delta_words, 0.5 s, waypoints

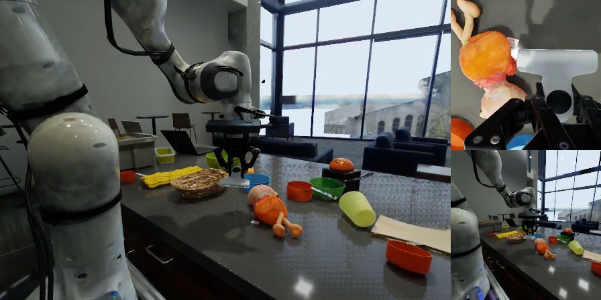R 30 216 639, 0 100 0, -97 0 24, 32. Camera 337, 0 20 98, 100 2 0

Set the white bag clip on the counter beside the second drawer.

R left 39 down 38 away 41 tipaway 0 close 31
